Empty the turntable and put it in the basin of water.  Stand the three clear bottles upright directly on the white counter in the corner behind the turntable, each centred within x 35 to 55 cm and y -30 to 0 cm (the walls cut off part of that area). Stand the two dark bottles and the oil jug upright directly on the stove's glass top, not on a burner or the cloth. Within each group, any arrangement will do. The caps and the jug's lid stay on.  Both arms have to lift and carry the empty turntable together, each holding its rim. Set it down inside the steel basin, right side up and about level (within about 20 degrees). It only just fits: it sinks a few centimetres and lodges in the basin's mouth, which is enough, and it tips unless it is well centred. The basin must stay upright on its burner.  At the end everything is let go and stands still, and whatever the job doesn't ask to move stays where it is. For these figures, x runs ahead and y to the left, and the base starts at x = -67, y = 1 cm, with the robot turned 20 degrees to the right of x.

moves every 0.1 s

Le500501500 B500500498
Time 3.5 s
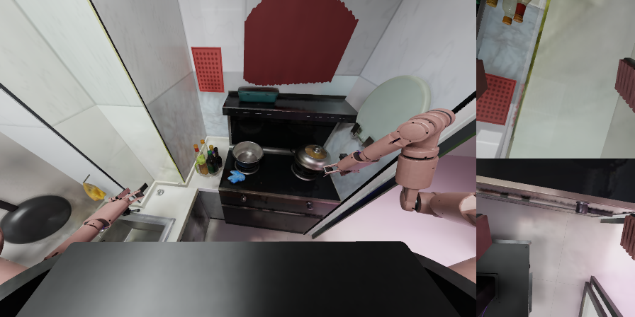C546 R608631345500596529600499504081e639602297 L388630332501535594404527491081e325588247 E500547

L498499501500497496500e502503498
L496498503501494492500e504506496
L495497504502493490500e506509495
L493497504503491488500e507511494
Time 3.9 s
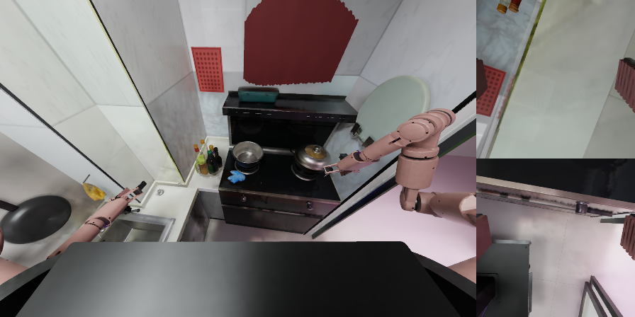C546 R608631345500596529600499504081e639602298 L387629333498533594408536486081e326590246 E500547

L491497505504488485500e510515493
L491496506504487482500e513518492
L491496506505486480500e514518492
L489497506506484478500e517521492
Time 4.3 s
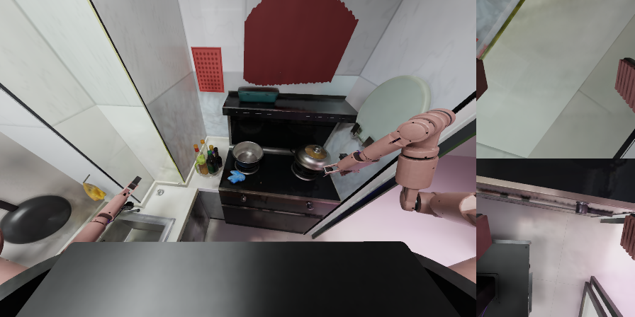C546 R608631345500596529600499504081e639602298 L382628336486528595428563471081e332598242 E500547

L489497506507483476500e520522493
L489498505508482474500e522523493
L491499504509482472500e525524494
L492499503510481471500e527524495
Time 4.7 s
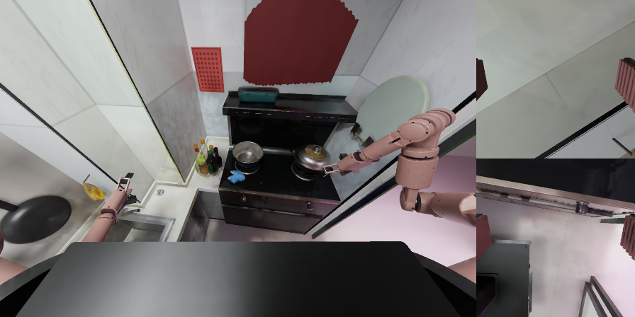C546 R608631345500596529600499504081e639602298 L378627338473525593462586466081e340607240 E500547

L493500502511481470500e530525497
L495502502512481469500e532523498
L496503501512480469500e534523500
L499504500513481470500e535521503
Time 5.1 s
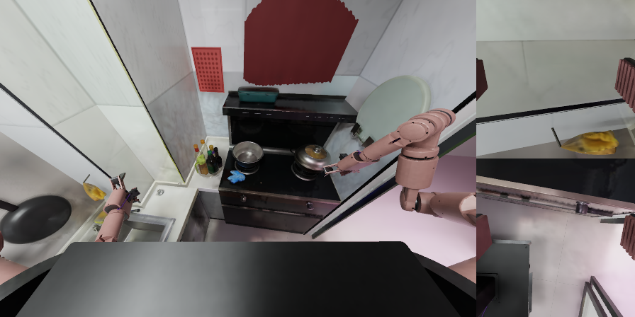C546 R608631345500596529600499504081e639602298 L375628338458526587513597478081e353617239 E500547

L502505500514481469500e537520503
L504505499513481469500e538518505
L507506498513481470500e539516507
L510506499513482471500e539514507
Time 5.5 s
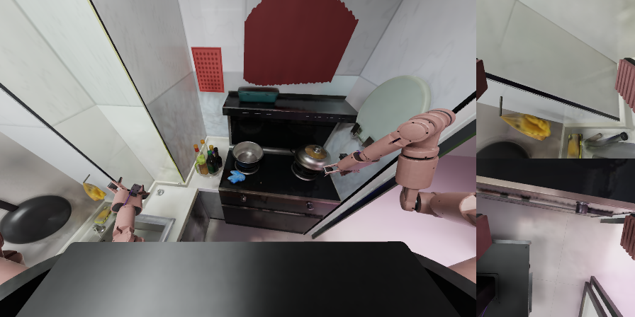C546 R608631345500596529600499504081e639602298 L376630338446531579558581508081e369624241 E500547

L512506499513482472500e538511507
L513506498513483473500e537509508
L515505498512484475500e535506508
L515505498511484477500e535504509
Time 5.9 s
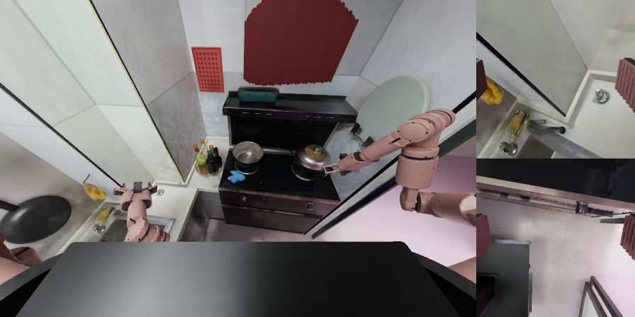C546 R608631345500596529600499504081e639602297 L381632337441539571578548539081e384628244 E500547

L516504499510485478500e533503509
L516503499509487480500e529501508
L516503499508488482500e526500507
L514502499507489485500e523499506
